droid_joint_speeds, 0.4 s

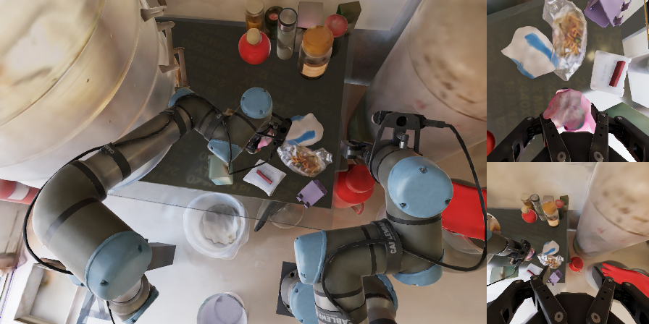R joints -73 -55 -112 -78 82 14, 377 -376 930, 47 -2 -88, 0 -100 3, 88. L joints -120 -113 -99 -57 92 76, 461 -100 605, 0 0 -100, -96 28 0, 71. Camera 139 -179 1681, 21 11 -97, 15 -99 -8

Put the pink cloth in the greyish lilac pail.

[0.00, 0.00, 0.00, 0.00, 0.00, 0.00, 0.00, -0.04, 0.21, 0.00, -0.18, 0.01, -0.02, 0.65]
